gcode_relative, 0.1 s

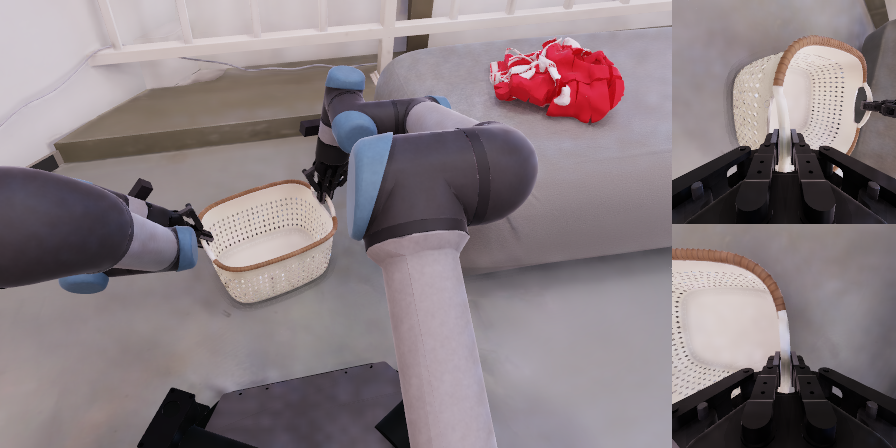R 823 -116 167, -5 17 -98, 29 -94 -18, 10. L 741 164 166, 20 -68 -71, 20 -68 70, 11. Camera -55 41 965, 69 -14 -71, -20 -98 0

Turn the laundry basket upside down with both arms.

T1 G91 G1 X0.2 Y-0.2 Z-1.2 A0.0 B0.0 C0.0 S0.1
T2 G91 G1 X0.0 Y0.0 Z0.0 A0.0 B0.0 C0.0 S0.1
